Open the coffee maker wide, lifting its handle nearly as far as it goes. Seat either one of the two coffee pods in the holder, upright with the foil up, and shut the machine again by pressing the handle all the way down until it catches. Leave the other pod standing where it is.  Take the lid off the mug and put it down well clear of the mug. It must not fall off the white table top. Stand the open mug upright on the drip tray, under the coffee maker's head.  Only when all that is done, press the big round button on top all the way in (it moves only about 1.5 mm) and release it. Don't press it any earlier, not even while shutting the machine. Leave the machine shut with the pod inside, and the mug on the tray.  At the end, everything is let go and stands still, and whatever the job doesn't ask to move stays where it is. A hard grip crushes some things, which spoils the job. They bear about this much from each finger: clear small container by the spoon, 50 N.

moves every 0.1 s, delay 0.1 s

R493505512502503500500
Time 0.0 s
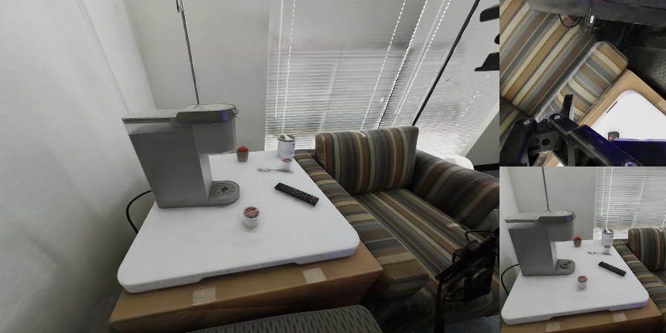C530 R615506321504599488433494426088e664410225

R486510525503505501500
R479515536504508501500
R481513531503507501500
R479513535503508501492
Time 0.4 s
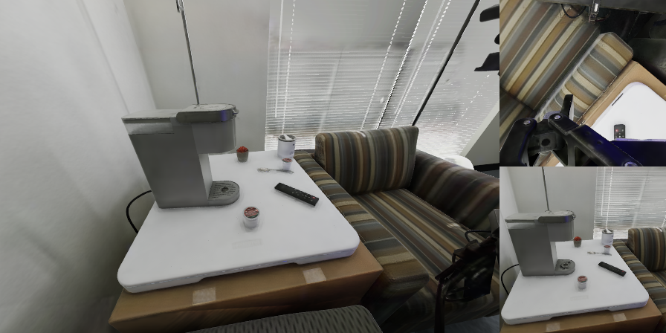C530 R612509326503600492430496428088e662409228

R477513538503509501492
R474513543504510502493
R478510534503508502500
R478512536503509502500
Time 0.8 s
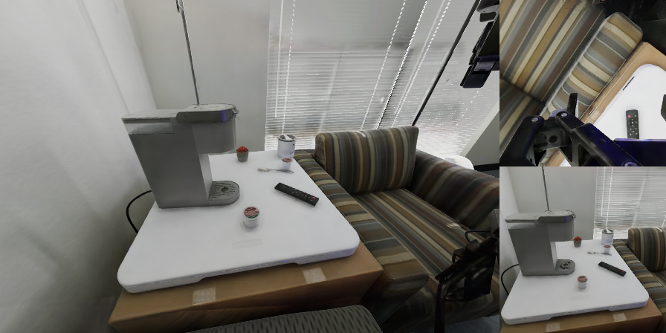C530 R607513336502600495426498433080e656406237

R476512538504509502500
R474514543504510502500
R478511534503508501500
R478512536503509501492
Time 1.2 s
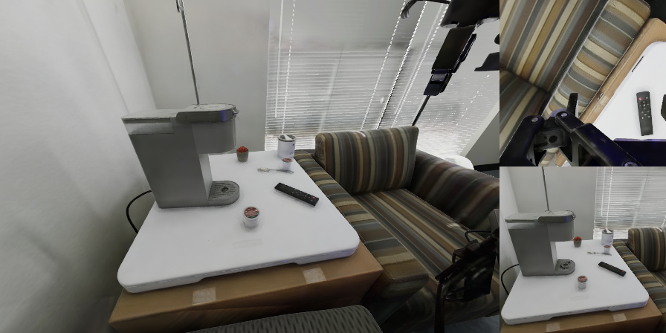C530 R601517345500600499421500438080e650405245

R476513539504509502492
R473514543505510502494
R478511535503508502500
R477512536503509501496
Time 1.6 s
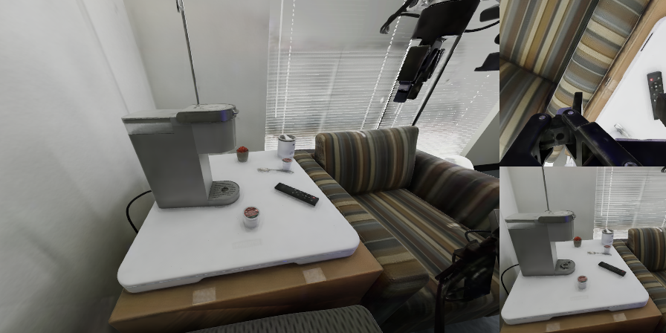C530 R596521355499600503417501444072e643406254

R476513539504509502500
R473514544505510502500
R477512535504508502500
R477513536504509502500
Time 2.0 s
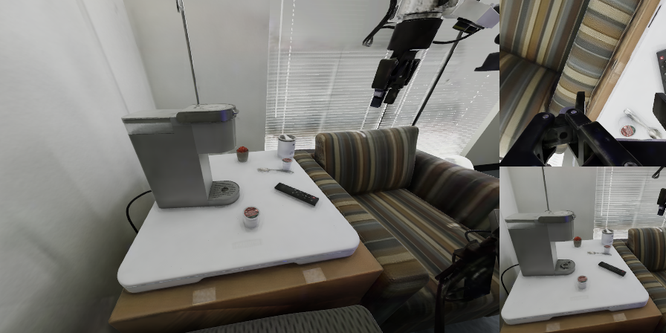C530 R591524365499600507413502450068e637407262

R475513539504509502500
R473514543505510502500
R477511535504508502500
R476513537504508502492
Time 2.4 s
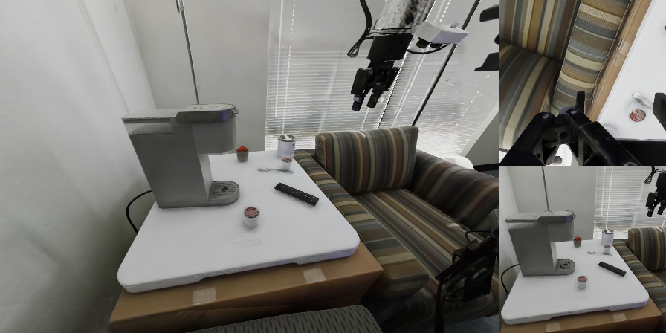C530 R585528374498599511410503457068e630410269

R475514539504509503492
R473514544505510503493
R478512536504508502500
R477513537504508502500
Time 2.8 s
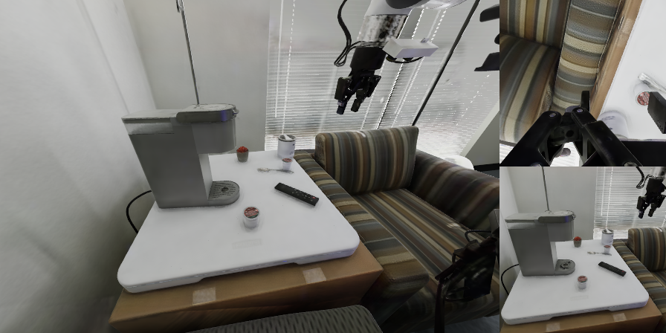C530 R580532384498599515407504463060e625414277

R475514539504509503500
R473514544505510503500
R478511536504508502500
R477513538505508502492
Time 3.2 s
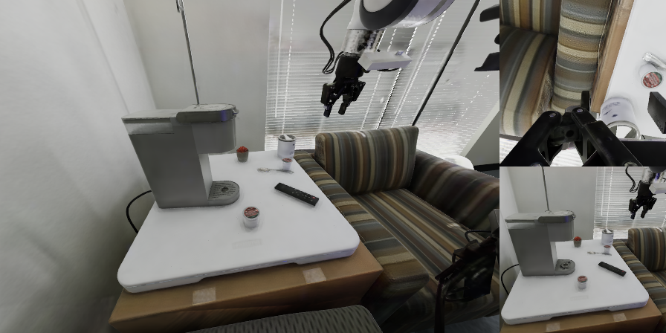C530 R575536393498598519405504470060e619419283

R476513541505509503492
R474514545506510503494
R479512537504508502500
R478513539505509502496
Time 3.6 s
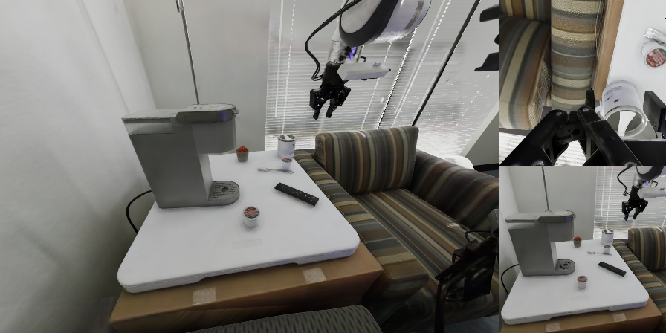C530 R569540403498597523403504477051e614425290

R477513542505509502500
R475514547506510502500
R479511539505508502500
R479513540505508502492
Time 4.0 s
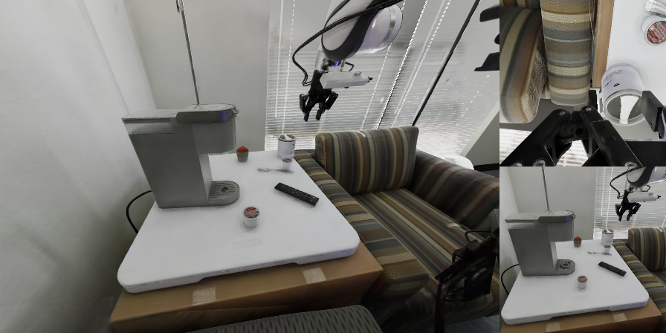C530 R563544412499596527401503484047e609433296

R478513542505509502492
R477513545506510502494
R480511538505508502500
R481511534504507501500
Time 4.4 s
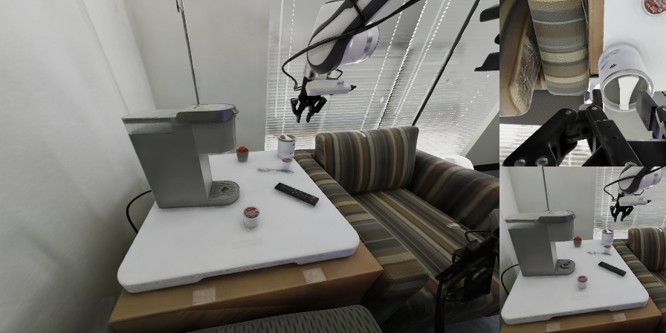C530 R558548422499595532400502492039e604442301

R483509530503506501500
R485506527503506501500
R487504524502506501500
R490504521502505501500
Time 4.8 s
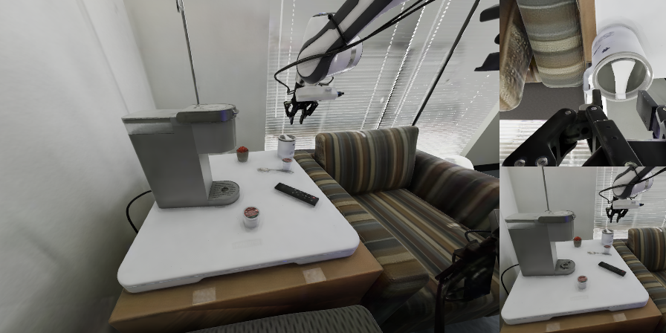C530 R554552429500594535400501496039e601451305

R492503517501505500500
R493502515501504500500
R494502514501504500500
R494501513501504501500
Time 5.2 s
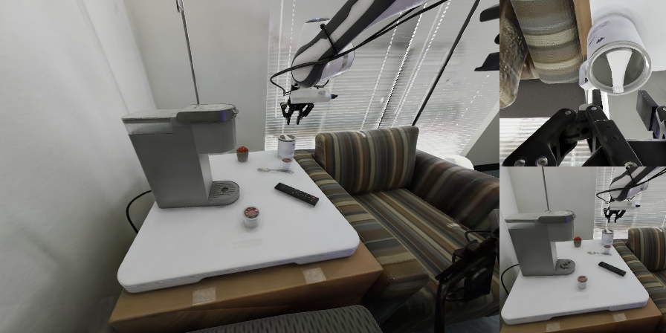C530 R552553433500593537400501499039e600456307

R494501513501504501500
R496501510500503500500
R498500508
R499499506
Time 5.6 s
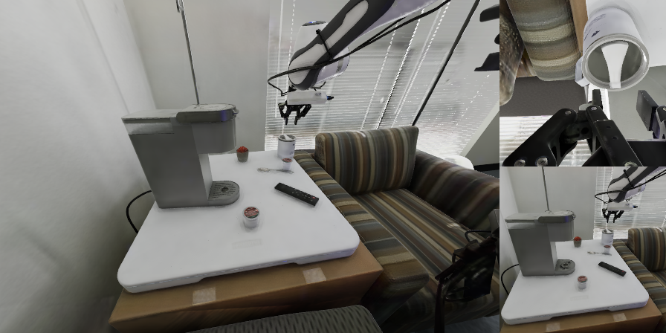C530 R550554436501593538400501501039e599460308

R500498505
R501498504
R501498503
R501498503
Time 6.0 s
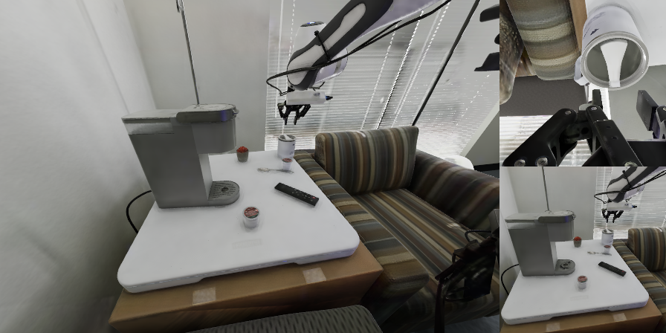C530 R550554437501593538400501501039e599462308

R501499502
hold
hold
hold
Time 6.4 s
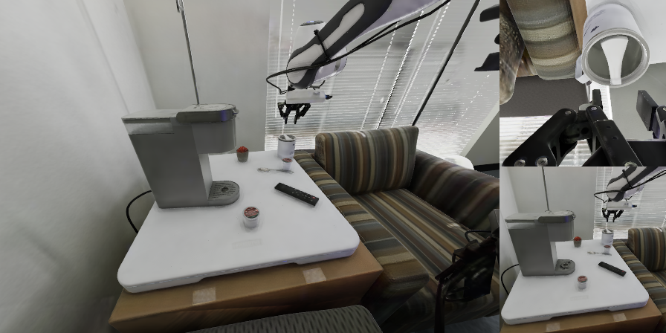C530 R550553437502593537400501502039e599463309

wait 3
R497511502500495500500
R495521505500492501500
R494528507500489501500
R493528509501487501500
R493520509502489501500
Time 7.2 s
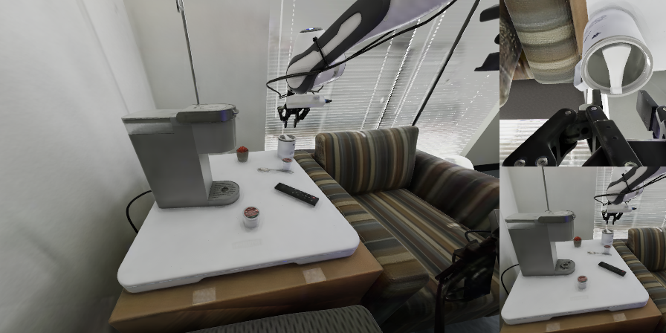C530 R550559437501593536400502498039e599465310

R492515508502491502500
R492512507501493502500
R492510505501494502500
R493510505501494502500
